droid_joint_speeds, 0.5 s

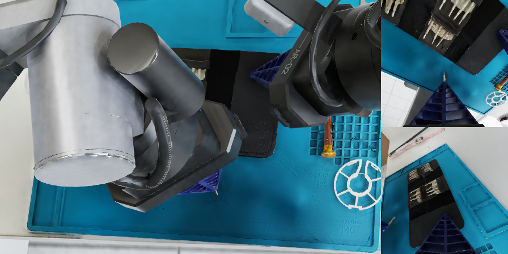R joints -43 -31 43 -72 -93 50 -136, 413 32 15, 13 81 -57, 89 -35 -30, 0. L joints -65 40 -66 -105 67 87 -19, 304 67 34, 0 -1 -100, 53 -85 1, 2. Camera 147 -196 869, 23 32 -92, 8 -95 -30

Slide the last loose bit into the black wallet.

[0.00, 0.00, 0.00, 0.00, 0.00, 0.00, 0.00, 1.00, -0.09, 0.06, -0.03, 0.20, 0.11, -0.07, 0.79, 1.00]
